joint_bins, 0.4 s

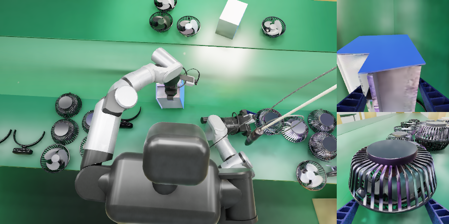R joints -27 -18 30 -57 45 91 28, 367 -476 35, 22 -95 -22, -97 -23 0, 100. L joints -103 20 -102 -44 -60 -67 -42, 471 -8 149, 0 -13 -99, -100 0 0, 78. Camera -35 -11 1271, 34 1 -94, 6 -100 0

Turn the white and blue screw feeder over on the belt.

128 128 128 128 128 128 128 245 134 115 142 147 115 120 130 93
